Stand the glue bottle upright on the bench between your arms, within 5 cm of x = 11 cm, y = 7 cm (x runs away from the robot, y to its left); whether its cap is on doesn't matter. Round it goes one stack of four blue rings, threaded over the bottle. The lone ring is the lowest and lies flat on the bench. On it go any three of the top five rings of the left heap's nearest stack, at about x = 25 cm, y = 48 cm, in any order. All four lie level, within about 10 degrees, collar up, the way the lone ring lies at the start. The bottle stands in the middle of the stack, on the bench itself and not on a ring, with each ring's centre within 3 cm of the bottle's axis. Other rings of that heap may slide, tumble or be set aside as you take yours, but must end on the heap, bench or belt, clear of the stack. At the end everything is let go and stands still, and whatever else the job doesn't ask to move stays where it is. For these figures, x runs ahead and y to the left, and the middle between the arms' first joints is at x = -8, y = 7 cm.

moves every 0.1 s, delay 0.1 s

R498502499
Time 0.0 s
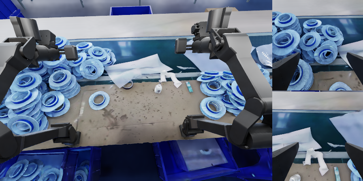C560 R565594366498564577600498504086 L412599359498566575600500502087

R493509496499498500500
R486519492499495500500
R480527487498493500500
R476535482498491500500
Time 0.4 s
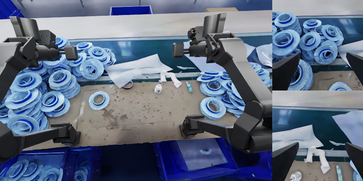C560 R561600364495565576600498508086 L412599359499566575600500502086

R474542478497490500500
R473547474497489500500
R474550471497488500500
R475553468497488499500
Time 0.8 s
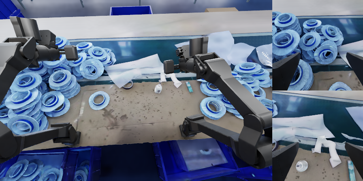C560 R551617354485568571597499522086 L412599359499566575600500502086

R479551468497488499500
R482548468497489499500
R487543471498491499500
R490536475499492500500
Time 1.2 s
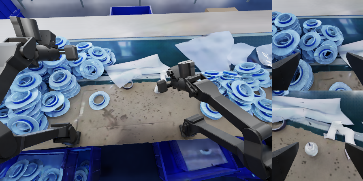C560 R543637341474571565593499538086 L412599359499566575600500502086

R494527482499494500500
R496516489499496500500
R498506496
hold
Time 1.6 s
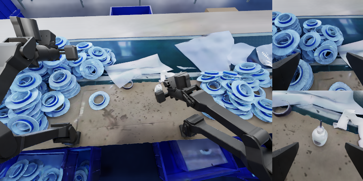C560 R541647334470573562590499544086 L412599359499566575600500502086

hold
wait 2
R498504503
R496510505
R496512507
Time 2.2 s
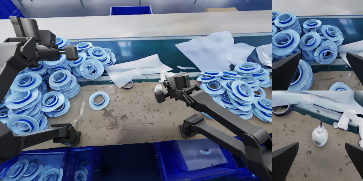C560 R541648335470572562589499545086 L412599359499566575600500502086

R496512507
R496511507
R495511508
R495511509
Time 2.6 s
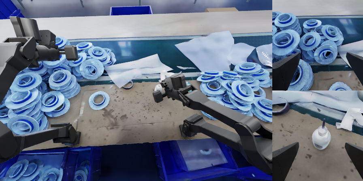C560 R539652338470572562589499545086 L412599359499566575600500502086

R496511508
R496510508501501500483
R496511508501501500483
R496510507500500500495
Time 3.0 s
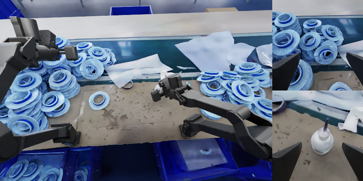C560 R537657341470572562590499545068 L412599359499566575600500502086

R497508506500500500508
R498506504
R499504503
R500502502500500500465
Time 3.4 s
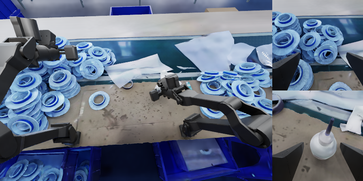C560 R536660343470572563590499544068 L412599359499566575600500502086

R500501501500500500465
R500500500500500500478
R500500500500500500494
R500500500500500500494
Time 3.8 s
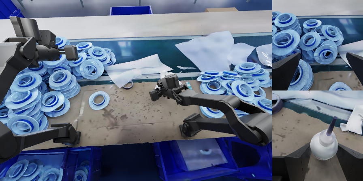C560 R536660344470572563590499544039 L412599359499566575600500502086

R500500500500500500494
R499496499500500500504
R498491500
R494484498
R492482496
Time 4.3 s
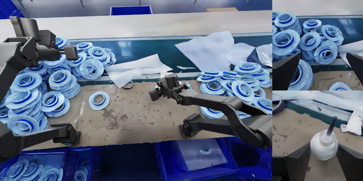C560 R535658343470572562589499545039 L412599359499566575600500502086

R488483494
R485484494
R490491496
R497496499
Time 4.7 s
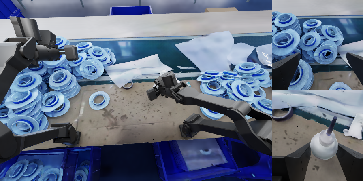C560 R531652341470572563590498544039 L412599359498566575600500502086

hold
hold
hold
R490499498500496500500
R463501491499485500500
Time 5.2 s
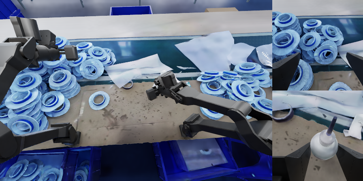C560 R530651341470572563590498544039 L412599359498566575600500502086

R433502480499473500500
R413503467500465500500
R411506454500464500500
R425507451500469501500
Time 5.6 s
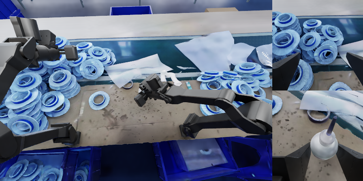C560 R504653331450573547567499574039 L412599359498566575600500502086

R452506463500479500500
R481503485500491500500
R496501498
hold
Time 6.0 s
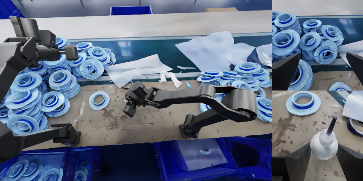C560 R488655319439573532546499589039 L412599359498566575600500502086

hold
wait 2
R499504500
R501509500
R501511500
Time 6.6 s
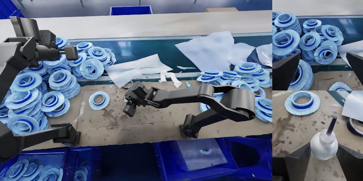C560 R488656320439573532546499589039 L412599359499566575600500502086

R500511500
R500508500
R501506499
R501504499
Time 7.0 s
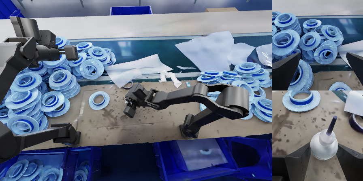C560 R488659319439573532546499589039 L412599359499566575600500502086

R500503499
R501502500500500500531
R501501500500500500531
R501501500500500499522
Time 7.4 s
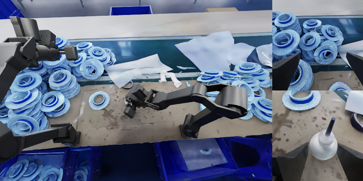C560 R488660319439572532546499589058 L412599359499566575600500502086

hold
hold
hold
hold
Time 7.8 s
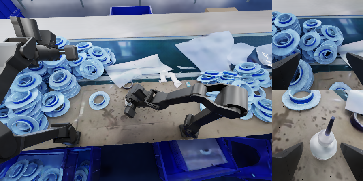C560 R488660319439573532546499589069 L412599359499566575600500502086

hold
R505496497500501500517
R510490496501502500517
R516483492500504500508
R521478489500505500500
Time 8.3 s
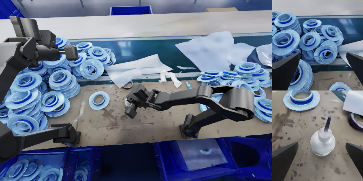C560 R490657318440572534548499588087 L412599359499566575600500502086

R529469488500506500500
R534463488500507500500
R537460492500508500500
R538459495500508500500
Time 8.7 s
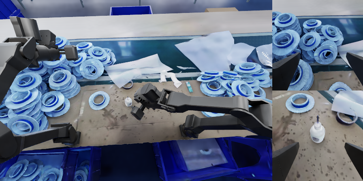C560 R502644314443572539555499583085 L412599359499566575600500502086

R539460502500508500500
R539461506500508500500
R540463510500508500500
R540465511500508499500
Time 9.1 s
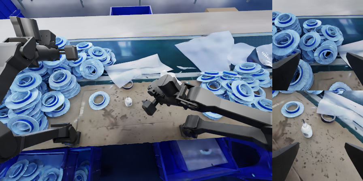C560 R517628315448572546565499576085 L412599359499566575600500502086

R540465514500508500500
R540465516500508500500
R535470514500506500500
R530476511500505500500
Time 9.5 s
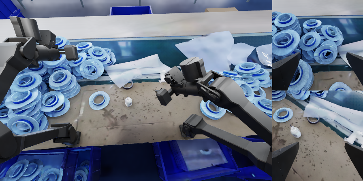C560 R533614321453572551573499568085 L412599359499566575600500502086

R515488506
R505496502
hold
hold
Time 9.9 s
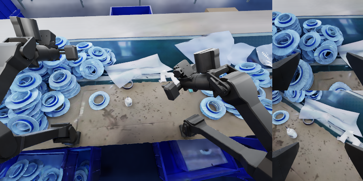C560 R538609323455572553575499566085 L412599359499566575600500502086

hold
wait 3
L502503499
L508510497499502500500
L516521493499505500500
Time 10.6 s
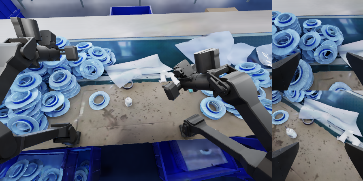C560 R538610323455572553575499566085 L413600358499566575600500502086

L522529489499508500500
L527538484498509500500
L530545480497510500500
L531550476497511500500
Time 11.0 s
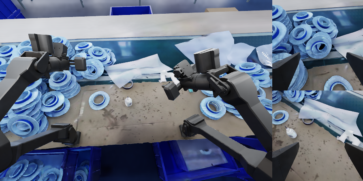C560 R538610323455572553575499566085 L422612353507568573600500491086

L530553471498512500500
L528556468498512501500
L525555467498511501500
L521551467498511501500
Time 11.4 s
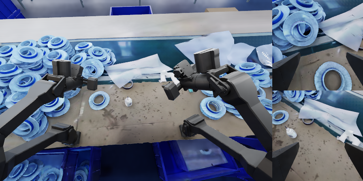C560 R538610323455572553575499566085 L434634341518570569597500475086

L515546468498510501500
L511538473498508500500
L508529480499506500500
L505518487499504500500
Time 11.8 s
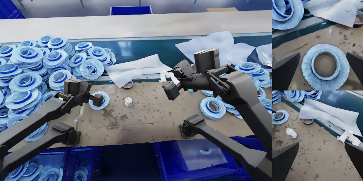C560 R538610323455572553575499566085 L439651329525572564593500464086

L502507494
hold
hold
hold
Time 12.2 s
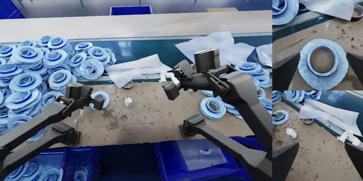C560 R538610323455572553575499566085 L440653327527573563592500462086

hold
L500505502
L501509503
L502512502
L502512501
L501513500
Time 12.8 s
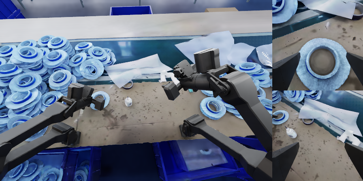C560 R538610323455572553575499566085 L440657328527572563592499461086

L500513501
L500513500
L500513500
L500510500
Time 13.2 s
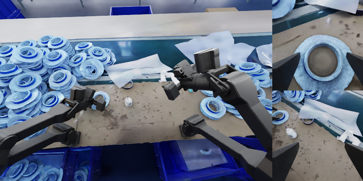C560 R538610323455572553575499566085 L441661328527572563592499461086

L500507499
L500504500
L500503500
L500501500500500501475
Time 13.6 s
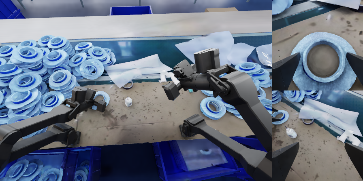C560 R538610323455572553575499566085 L441664328527572563592499461086

L500501499500500501475
L500501499500500500486
L500501499500500500489
L500500500500500500489
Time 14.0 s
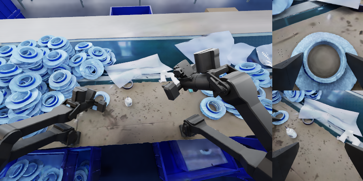C560 R538610323455572553575499566085 L441664328527572564592500461073

L500501500500500500489
L501496500
L502491499500502500490
L505484499500504500490
L509480499500505500490
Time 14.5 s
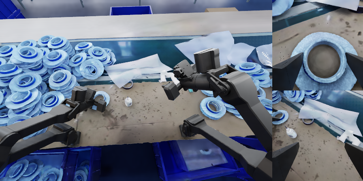C560 R538610323455572553575499566085 L441662327527573563592500460073

L518472498500507500490
L523466497500509500490
L528463497501511500490
L528465496501510500490
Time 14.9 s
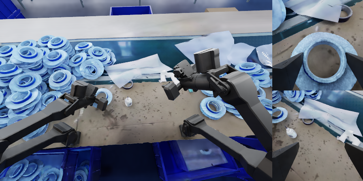C560 R538610323455572553575499566085 L448651327534573559587500450073

L530465496500510500490
L530466497500510500490
L527471497500508500490
L523476497500507500490
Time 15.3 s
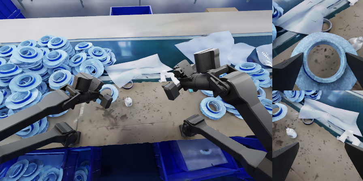C560 R538610323455572553575499566085 L460637326542573554579500439073

L513488498500504500490
L504495500
hold
hold
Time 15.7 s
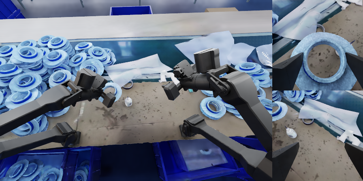C560 R538610323455572553575499566085 L464633325544573552576500436073

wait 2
L508499499500503500490
L526498499500507500490
L548497497501513500490
L560499493500516499490
L557501490500516500490
